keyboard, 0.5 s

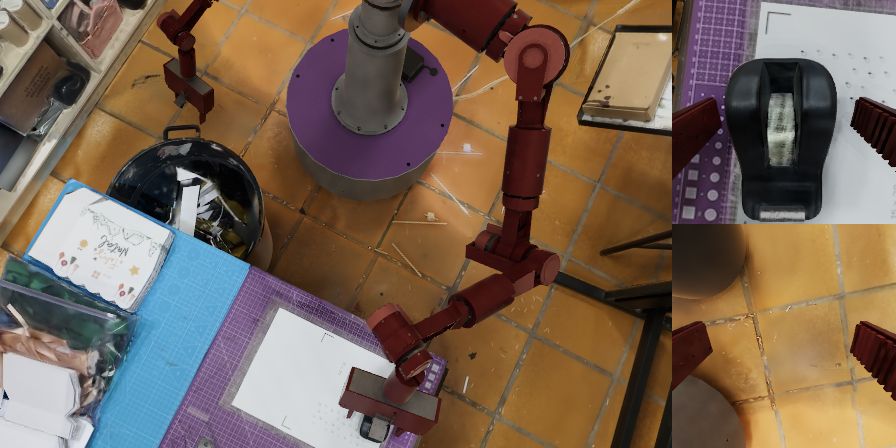R -467 1505 706, -21 95 -23, -77 -1 63, 92. L 75 1032 -161, -14 90 -41, -94 0 33, 92. Base. Camera 1062, 0 98 22, 100 0 0

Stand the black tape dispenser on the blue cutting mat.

L> f5 x76
